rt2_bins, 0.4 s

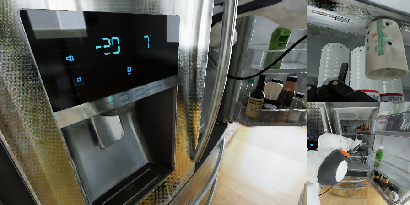R 778 -19 306, 62 29 -73, -43 90 -1, 88. Camera 265 552 498, 66 -62 -43, -69 -72 -3

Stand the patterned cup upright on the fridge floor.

0 134 132 131 129 126 136 1
